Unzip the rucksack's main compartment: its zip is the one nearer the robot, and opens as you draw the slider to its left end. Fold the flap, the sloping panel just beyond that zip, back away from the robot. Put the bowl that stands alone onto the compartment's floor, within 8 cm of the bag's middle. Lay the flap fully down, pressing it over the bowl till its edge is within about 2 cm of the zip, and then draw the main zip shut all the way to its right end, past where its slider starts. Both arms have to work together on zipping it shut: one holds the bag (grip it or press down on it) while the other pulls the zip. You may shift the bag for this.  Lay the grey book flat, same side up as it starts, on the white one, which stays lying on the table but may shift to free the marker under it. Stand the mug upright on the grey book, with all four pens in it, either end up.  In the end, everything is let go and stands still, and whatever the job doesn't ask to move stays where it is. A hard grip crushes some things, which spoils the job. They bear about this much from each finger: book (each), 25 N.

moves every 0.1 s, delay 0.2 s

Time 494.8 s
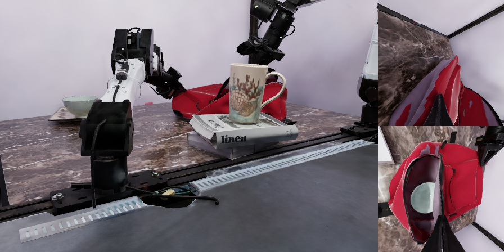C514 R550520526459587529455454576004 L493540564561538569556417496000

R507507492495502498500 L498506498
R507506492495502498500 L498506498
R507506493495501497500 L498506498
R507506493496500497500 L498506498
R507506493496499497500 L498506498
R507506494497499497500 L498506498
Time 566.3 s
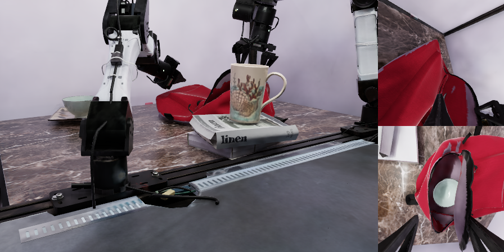C514 R547520522476597503431481570086 L493529551564537568550413500000

R501499497
R501499497
R501499497
R502499498
R502500498
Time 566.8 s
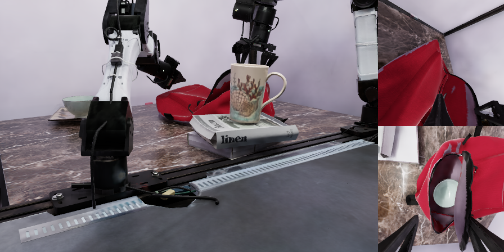C514 R547520522476597503431481570086 L493529551564537568550413500000

hold
hold
hold
hold
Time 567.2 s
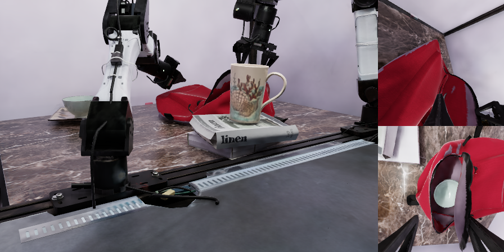C514 R547520522476597503431481570086 L493529551564537568550413500000

R489496509505500503470
R478492518508499507470
R470488524511499510481
R469487526512499511500
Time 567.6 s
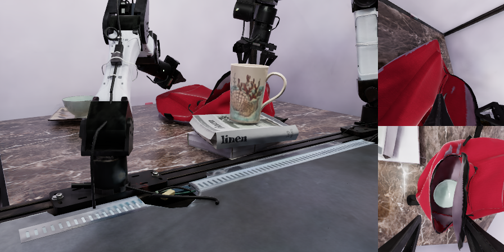C514 R547520522475597503431480570057 L493529551564537568550413500000

R468487528516499515476
R470489528519500518476
R476492524517500515485
R485493518517501516493
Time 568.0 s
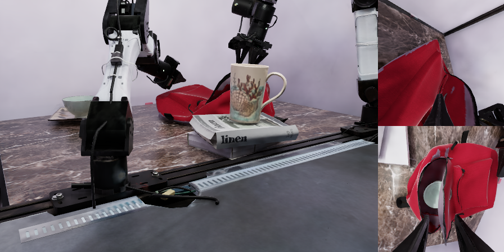C514 R541518526465593512433466566034 L493529550564537568550413500000

R488491514517501518494
R491494512515501515500
R489492512512501512500
R485491515510501511500
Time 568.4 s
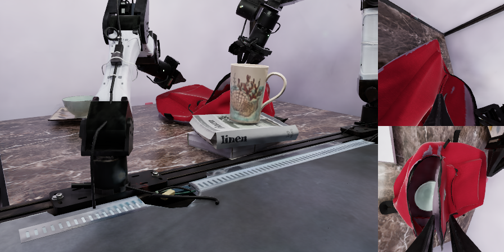C514 R542520526457588520436455563028 L493529550564537568550413500000

R489497513508501508500
R494500510507501506500
R495498510507501506500
R494495511507501506500
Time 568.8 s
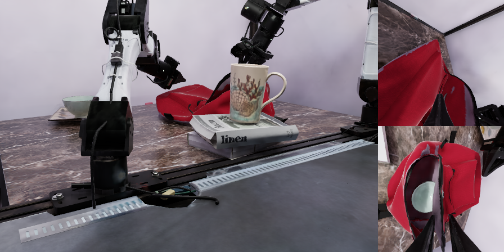C514 R541522527453585522439450561028 L493529550564537568550413500000

R493494511507501505500
R492494511506502504500
R492494511506502503500
R493493510505502503500
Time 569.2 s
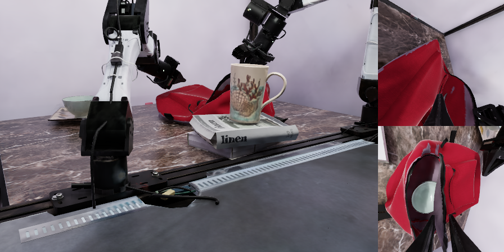C514 R541522527451584524440448560028 L493529550564537568550413500000

R493494510505501503500
R493494508504501503500
R494496507503501502500
R496497505
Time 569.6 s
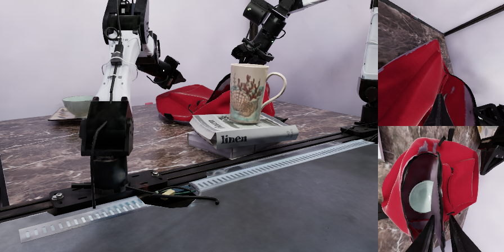C514 R540521529450582527441445559028 L493529550564537568550413500000

R498499503
R498499501
R498500501
hold
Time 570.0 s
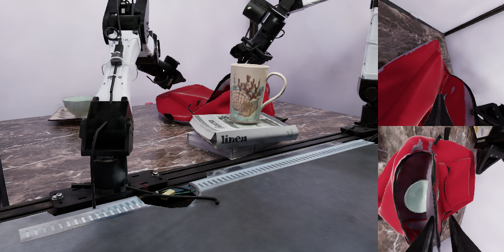C514 R540520529449581529442443559028 L493529550564537568550413500000

hold
hold
hold
hold
hold
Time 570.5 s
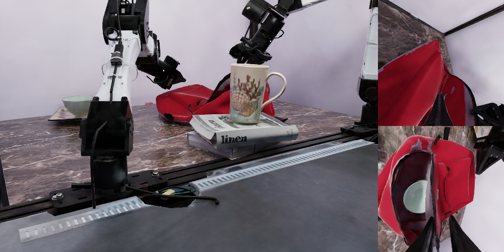C514 R539520530449581529442443559028 L493529550564537568550413500000

hold
R501500499500500500472
R501500499500500500473
R501500500500500500486
R501501499499500500490
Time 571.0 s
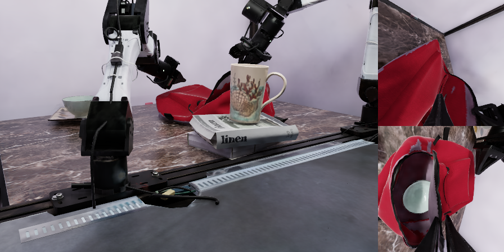C514 R539520530449581529442443558011 L493529550564537568550413500000

R501501499499500500490
R501500500500500500490
R501500500
hold
R501497500
R501493500
R501490501
R500486501
R500485501
R499484502
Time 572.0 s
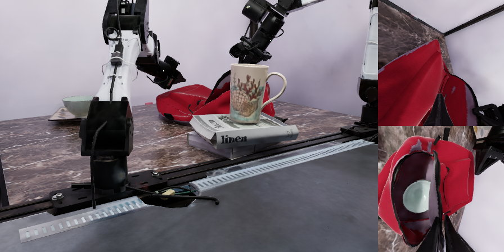C514 R539518530450582528441443558011 L493529550564537568550413500000

R499488502
R498491502
R498494502
R498494502
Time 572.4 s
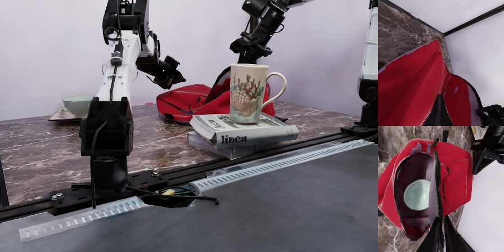C514 R540516530450582528441444558011 L493529550564537568550413500000

R498494502
R498494502
R498495502
R498496502
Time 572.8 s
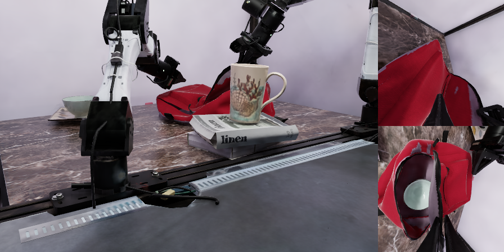C514 R540516530450582528441444558011 L493529550564537568550413500000

R498497502
R498498501
R498498501
R498498501
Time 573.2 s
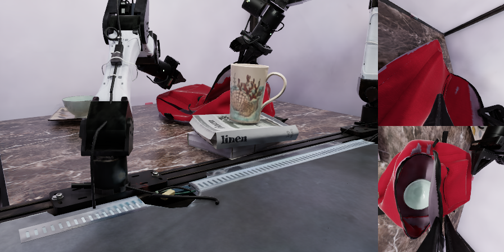C514 R539515530450582528441444558011 L493529550564537568550413500000

R498498501
R498499501
R498499501
R498499501
R498499500
R498499500
R498499501
R499499501
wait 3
R509508495495499494490
R519516490490497487490
R515515493486496480490
R512514496481495474490
R502512502484496478490
R496512506489497484490
R494509506494497490490
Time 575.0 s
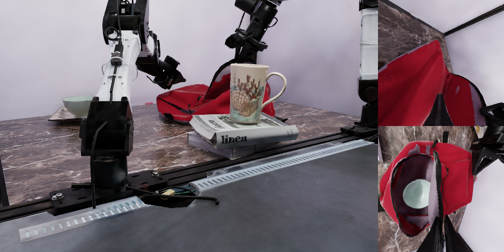C514 R535514533459589521436455562011 L493529550564537568550413500000

R499506502496497493530
R504505499497497495530
R510506496497497495526
R513509494497497493500
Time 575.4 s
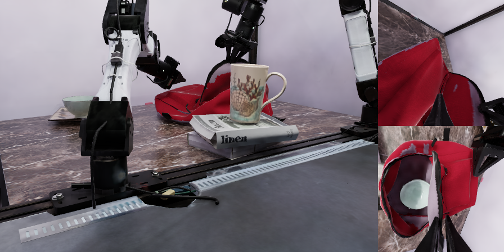C514 R531514536461590518435459564038 L493529550564537568550413500000

R513509494497496493500
R513509493497496493500
R513509493496497493500
R506500507504501493510
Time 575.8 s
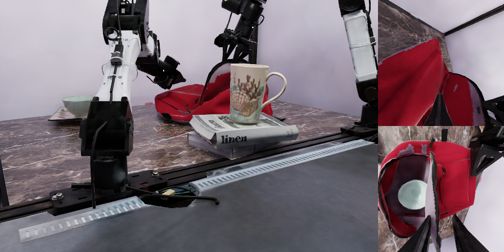C514 R531514536461590518434459563040 L493529550564537568550413500000

R498491521513505493510
R481485525517505499507
R471485523518503503500
R475492513514501503500
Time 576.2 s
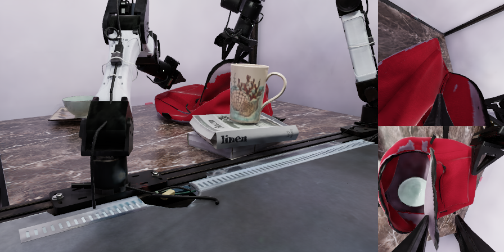C514 R530511540463590524434457562049 L493529550564537568550413500000

R468490514513500508500
R463487518513499511500
R457486525513500514500
R454486528514500515500
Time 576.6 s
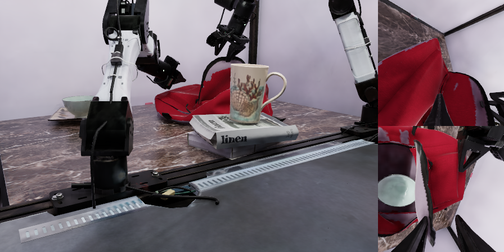C514 R524509544461586533436449558050 L493529550564537568550413500000

R457492529513501514500
R461495529512501513500
R473505523508502508500
R484514519505503502500
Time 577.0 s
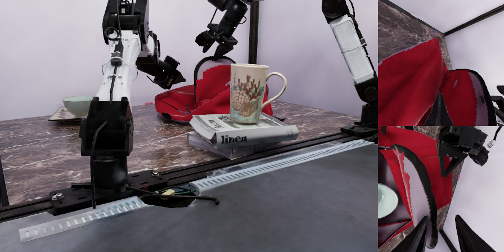C514 R512509550451578539441438552050 L493529550564537568550413500000

R505512506500503495500
R521509494496504490500
R526503489495503489500
R533496482494503488500
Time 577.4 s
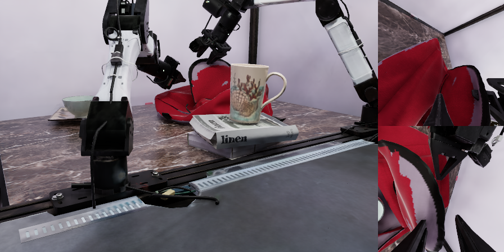C514 R511514552453579539440439552050 L493529550564537568550413500000

R538490476492504488500
R533487478493504491500
R532478475493503494500
R530470471493502497500
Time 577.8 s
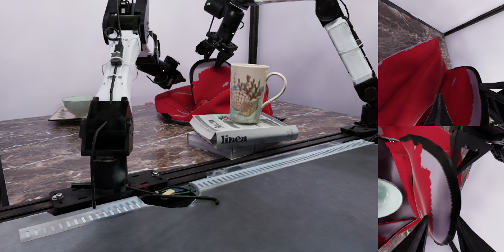C514 R520515548465588533433452557050 L493529550564537568550413500000

R527470469492501500500
R523473470491500502500
R517480474493500502500
R514490478493500501500
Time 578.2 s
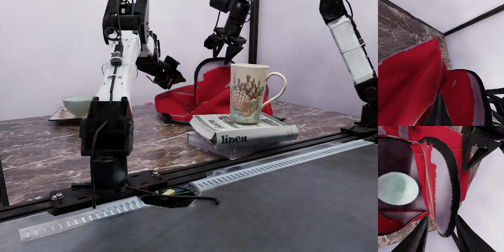C514 R526509543467590528433456560050 L493529550564537568550413500000

R514499482494501499500
R514502483494501498500
R515502485495502498500
R514499486495502498500
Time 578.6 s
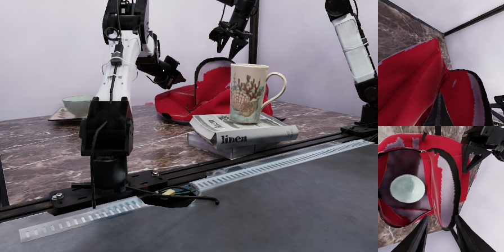C514 R529508540467591523432460561050 L493529550564537568550413500000

R515499487495502499500
R514499488496502499500
R513499490497502499500
R510497492
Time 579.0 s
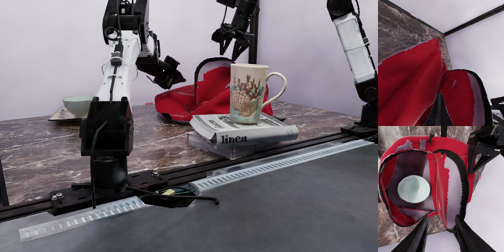C514 R531509538468593520431463562050 L493529550564537568550413500000

R508496494
R508497494
R508497494
R507497494
R507497495
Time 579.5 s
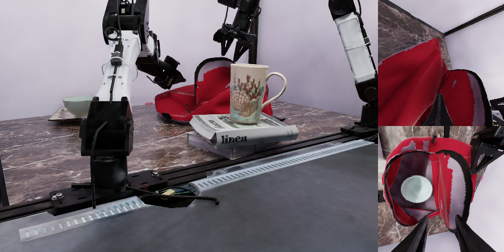C514 R531509537468593519431464563050 L493529550564537568550413500000

R504497497
R502500498
R500502499
R499502499
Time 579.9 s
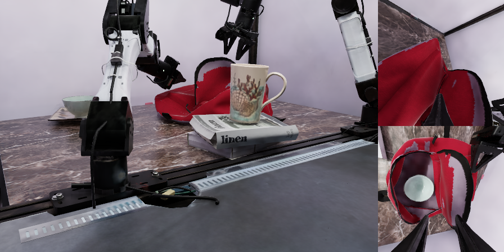C514 R533508536468593519433464565050 L493529550564537568550413500000

R499501499
hold
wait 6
R484504500499499507460
R469508501498498513460
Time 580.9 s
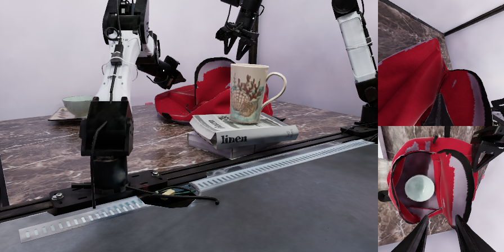C514 R533508536469593519433464565050 L493529550564537568550413500000

R462509501497498517465
R471517500496499518489
R483525499494499518500
R492522499495500516500
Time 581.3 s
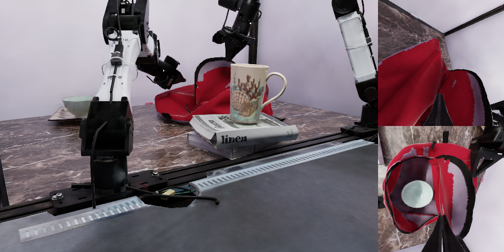C514 R528513535462591515434462565000 L493529550564537568550413500000

R493517505497500514500
R490515511499501512500
R492514512499501509500
R495524511499501504500
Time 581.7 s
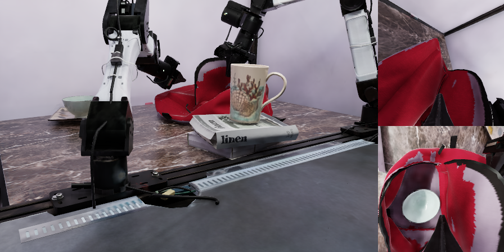C514 R530526532457590508435463567000 L493529550564537568550413500000

R495529511498501503500
R494525511
R497531511498501501500
R497534511499501500500
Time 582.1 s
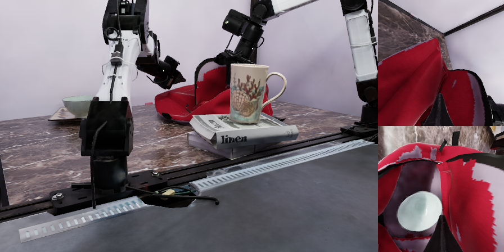C514 R530533532457590506436464568000 L493529550564537568550413500000

R498536510499501499500
R499535510
R497531511
R496528512
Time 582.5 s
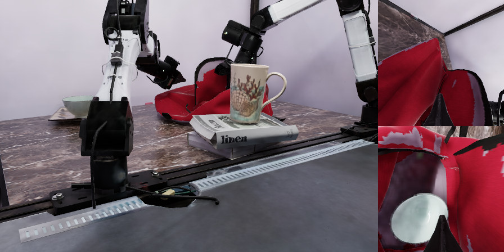C514 R531541532459591505435467568000 L493529550564537568550413500000

R494525513502502503500
R493523514502502503500
R493518515503503504500
R492513516504503505500
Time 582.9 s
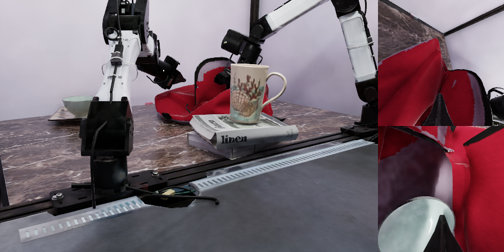C514 R530547533459591505435467569000 L493529550564537568550413500000

R493510516504503505500
R494509517504504504500
R495508516504504503500
R497510516503504502500
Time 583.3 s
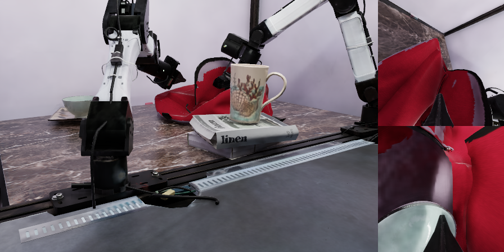C514 R529549534455589507437463568000 L493529550564537568550413500000

R497510516503504502500
R496510516503504502500
R495510517503504502500
R495510518503504502500
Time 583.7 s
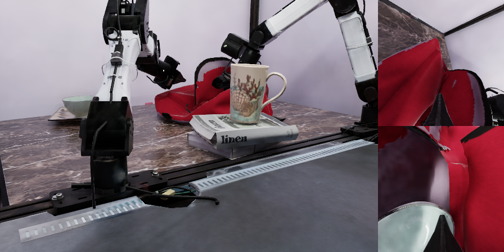C514 R528549535454588509438461568000 L493529550564537568550413500000

R496510517502504502500
R497510516502504501500
R497508516502504501500
R498508515502504501500
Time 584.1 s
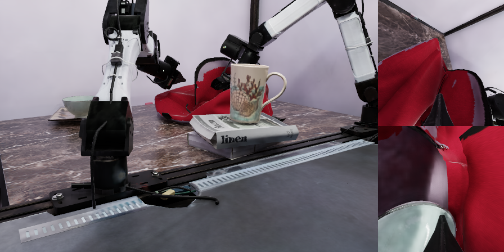C514 R527550535454588510438460568000 L493529550564537568550413500000

R500507513502504501500
R502506511502504501500
R507507507501504499500
R513508504500503497500
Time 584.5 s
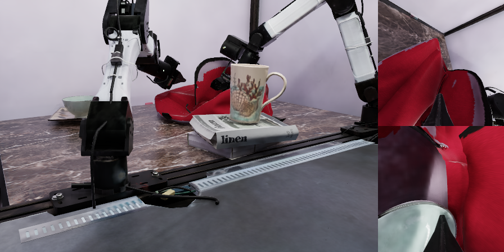C514 R527550536454588510438460568000 L493529550564537568550413500000

R516501501499503496500
R519493499498502494500
R519484499498502494500
R517476501498502495500
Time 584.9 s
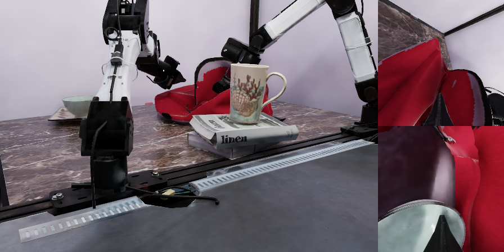C514 R531552534459591507436465569000 L493529550564537568550413500000

R516470503500502495500
R515466503501502495500
R518460503502502493500
R521455502503502491500
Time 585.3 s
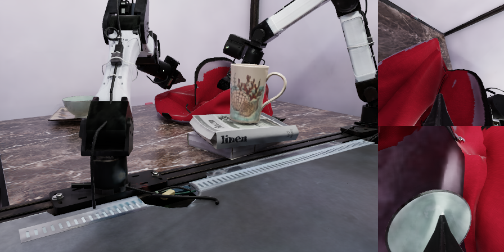C514 R535547532463593506435470570000 L493529550564537568550413500000

R517450503505502493500
R513447503506502495500
R504444503507501498500
R497441505508500501500
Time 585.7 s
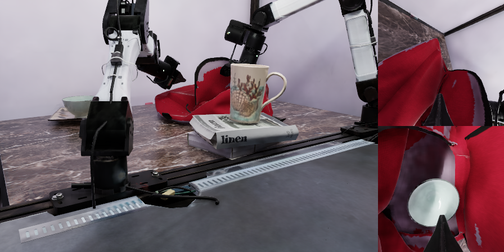C514 R538534533468594509434472570000 L493529550564537568550413500000

R491439506508500503500
R490439507508501504500
R495459505506501502500
R500483504504501499500
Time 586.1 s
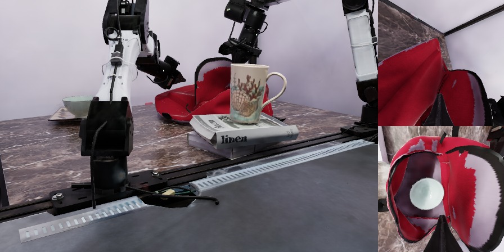C514 R534515534463592516435463566000 L493529550564537568550413500000

R504505503501501495500
R504508503500502495500
R501507504501501497500
R499506504
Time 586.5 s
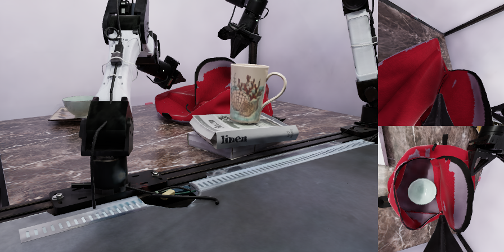C514 R534509533462591517436460565000 L493529550564537568550413500000

R498504504
R498503503
R498501502
R498499501
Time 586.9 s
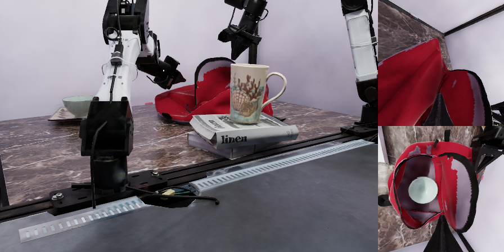C514 R534511534464592518435462566000 L493529550564537568550413500000

R498498501
R498498501
R498498501
R498498500
R498498500
R498498501
R498498501
R498498500
R499498500
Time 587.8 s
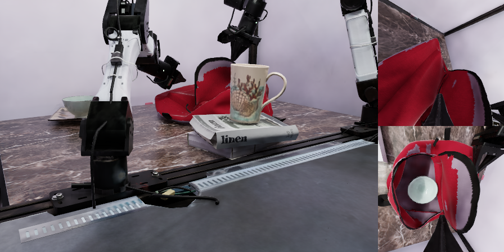C514 R534511534464592518435462566000 L493529550564537568550413500000

hold
R491490506502496502540
R482482512504492503540
R474484520504493504540
R475496523503495502526
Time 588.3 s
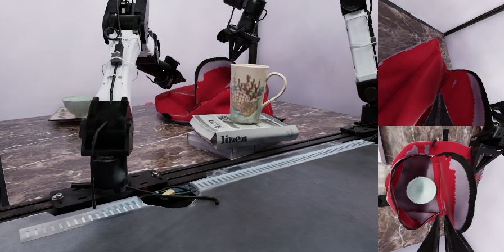C514 R531507536460590520436457564038 L493529550564537568550413500000

R476509525501497500521
R475514528500499500509
R482510522
R484511520501499503500
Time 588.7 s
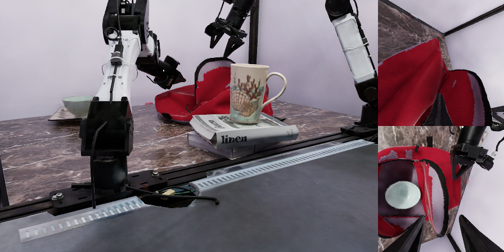C514 R519506543455586523436451560064 L493529550564537568550413500000

R483511518502499505500
R487516515502499505500
R493527512
R510536501496500496500
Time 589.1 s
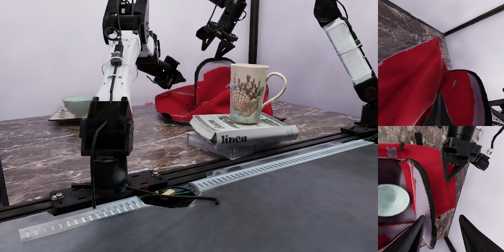C514 R513507547451583526439446559064 L493529550564537568550413500000

R524533492494500492500
R524516492495500494500
R531500487495499494500
R537488481494499493500
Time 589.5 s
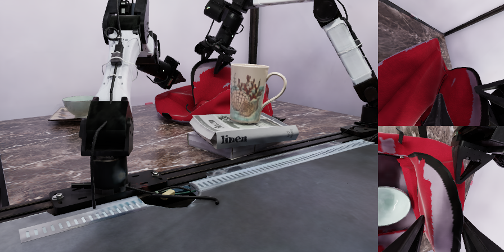C514 R516521546459589522435455561064 L493529550564537568550413500000

R540485477493499493500
R540486476493499493500
R537491477494499494500
R534495476494500495500
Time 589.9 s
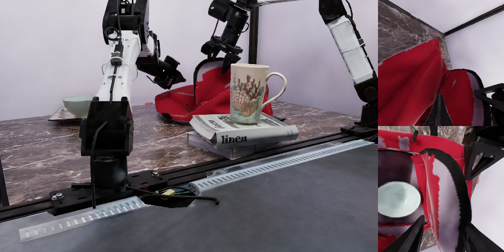C514 R523517542462591519433459562064 L493529550564537568550413500000

R532498476494500495500
R530498475494499496500
R527499476495499496500
R526500477495499496500
